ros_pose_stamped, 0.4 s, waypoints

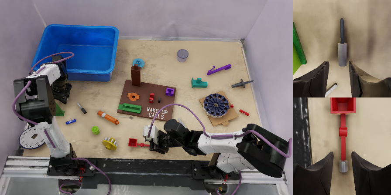R 102 -30 27, 7 79 -61, 100 -8 1, 30. L 328 401 22, -3 38 -93, 99 -10 -7, 34. Camera -158 -1 963, 47 0 -88, 2 -100 2
right_pose: {position: {x: 0.1020, y: -0.0303, z: 0.0267}, orientation: {x: -0.658, y: -0.609, z: -0.328, w: 0.298}}
right_gripper: {position: 0.0297}
left_pose: {position: {x: 0.3279, y: 0.4015, z: 0.0222}, orientation: {x: -0.733, y: -0.653, z: -0.116, w: 0.153}}
left_gripper: {position: 0.0340}

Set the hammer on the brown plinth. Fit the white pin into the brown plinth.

right_pose: {position: {x: 0.1059, y: -0.0182, z: 0.0425}, orientation: {x: -0.618, y: -0.580, z: -0.393, w: 0.355}}
right_gripper: {position: 0.0298}
left_pose: {position: {x: 0.3332, y: 0.4058, z: 0.0174}, orientation: {x: -0.721, y: -0.661, z: -0.141, w: 0.152}}
left_gripper: {position: 0.0344}
